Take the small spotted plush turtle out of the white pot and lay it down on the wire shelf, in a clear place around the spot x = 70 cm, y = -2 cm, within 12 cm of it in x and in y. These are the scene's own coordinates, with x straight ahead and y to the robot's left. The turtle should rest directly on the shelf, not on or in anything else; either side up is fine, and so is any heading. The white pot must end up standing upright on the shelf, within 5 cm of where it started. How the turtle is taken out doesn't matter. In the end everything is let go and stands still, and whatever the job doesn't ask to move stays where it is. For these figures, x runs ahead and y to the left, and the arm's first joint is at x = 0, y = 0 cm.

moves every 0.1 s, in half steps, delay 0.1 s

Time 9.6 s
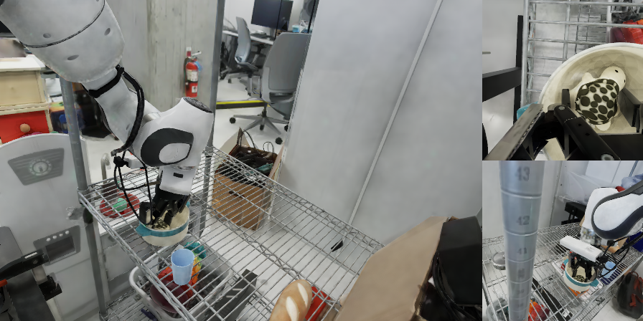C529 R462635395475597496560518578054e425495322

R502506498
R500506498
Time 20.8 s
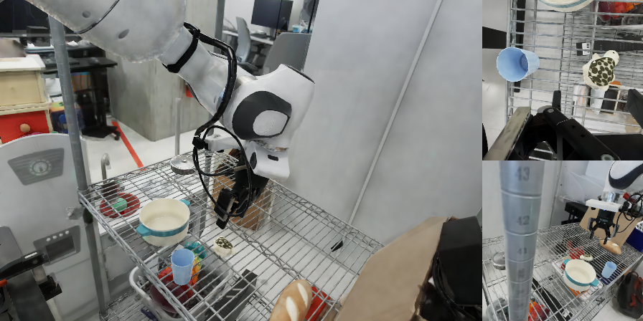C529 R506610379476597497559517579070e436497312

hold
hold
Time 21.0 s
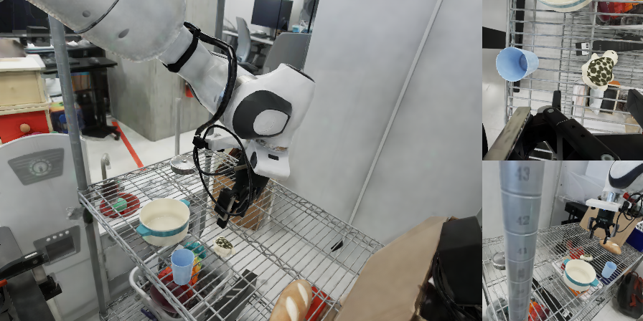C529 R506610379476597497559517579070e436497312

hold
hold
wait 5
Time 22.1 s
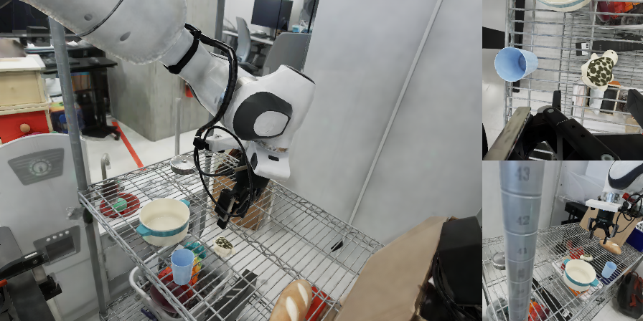C529 R506610379475597497559517579070e436498312

hold
hold
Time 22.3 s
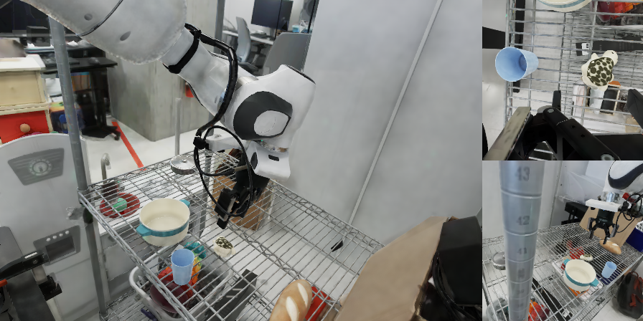C529 R506610379475597497559517579070e436498312

done
